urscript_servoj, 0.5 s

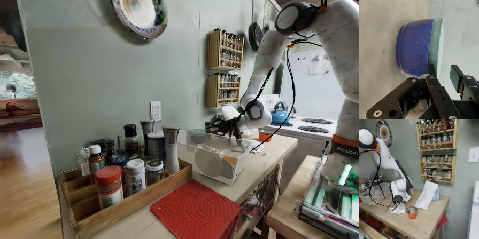R joints -6 27 -4 -140 132 114 -80, 584 57 74, 79 55 -25, 21 14 97, 26. Camera 32 756 326, 75 -63 -20, -64 -76 -1
servoj([-0.0987, 0.4640, -0.0693, -2.4399, 2.3050, 1.9838, -1.3896])
rq_move(179)

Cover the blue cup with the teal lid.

servoj([-0.0217, 0.0630, -0.0523, -2.5308, 1.9932, 2.5146, -0.9727])
rq_move(51)
